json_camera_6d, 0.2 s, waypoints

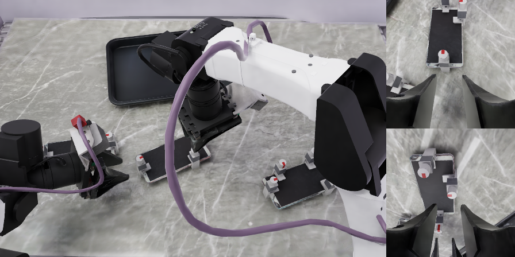R 4 21 726, 13 49 86, 43 75 -50, 36. L -144 78 711, 83 -16 53, 46 74 -50, 36. Camera 711, 0 -57 -82
{"right": {"position": [0.004, 0.021, 0.726], "rotation": [0.894, -0.434, 0.112, 0.429, 0.754, -0.498], "gripper": 0.036}, "left": {"position": [-0.144, 0.078, 0.711], "rotation": [0.310, -0.656, -0.688, 0.458, 0.738, -0.496], "gripper": 0.036}}

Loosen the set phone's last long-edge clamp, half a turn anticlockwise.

{"right": {"position": [0.006, 0.037, 0.746], "rotation": [0.887, -0.448, 0.108, 0.437, 0.743, -0.506], "gripper": 0.036}, "left": {"position": [-0.144, 0.079, 0.711], "rotation": [0.311, -0.658, -0.685, 0.458, 0.736, -0.499], "gripper": 0.036}}
